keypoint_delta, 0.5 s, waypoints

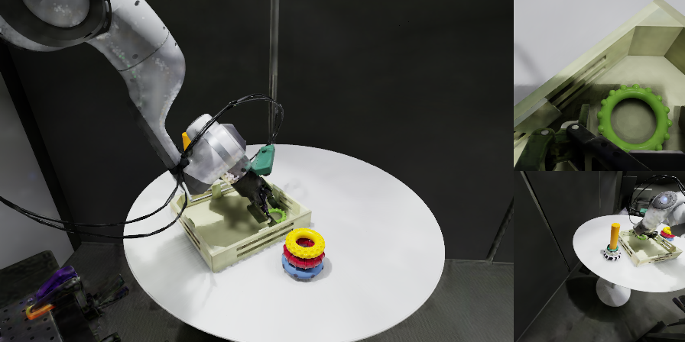R 55 521 676, 61 79 -7, -14 1 -99, 85. Camera 531, 0 48 88, 100 0 0

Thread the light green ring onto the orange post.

R499499500496500456505499536
